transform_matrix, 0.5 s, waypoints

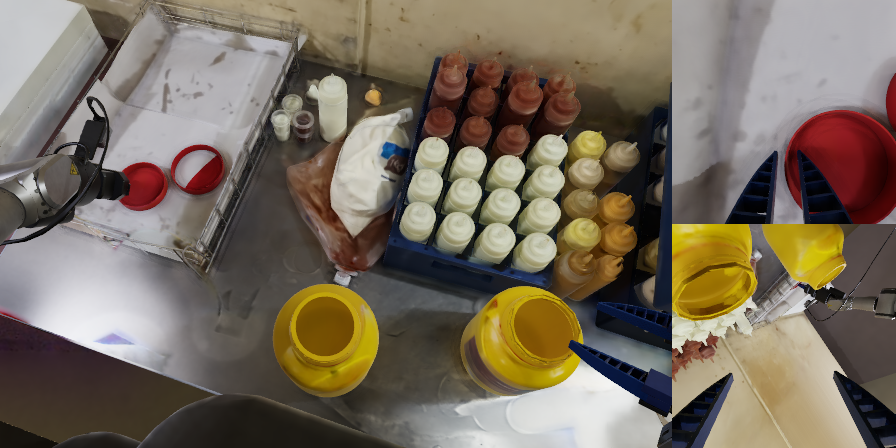R 344 -270 359, 29 88 -37, -71 46 53, 102. L 464 559 31, 47 13 -87, 17 -98 -5, 20. Camera 133 -23 925, 39 13 -91, 31 -95 0
right matrix: -0.638 -0.715 0.286 0.344 -0.117 0.456 0.882 -0.270 -0.761 0.530 -0.375 0.359; gripper: 0.102
left matrix: 0.863 0.173 0.475 0.464 0.126 -0.984 0.129 0.559 0.489 -0.051 -0.871 0.031; gripper: 0.020

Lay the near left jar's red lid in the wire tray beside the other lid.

right matrix: -0.639 -0.715 0.285 0.343 -0.116 0.456 0.882 -0.270 -0.761 0.531 -0.374 0.359
left matrix: 0.863 0.173 0.475 0.464 0.126 -0.984 0.129 0.560 0.490 -0.051 -0.870 0.042; gripper: 0.021
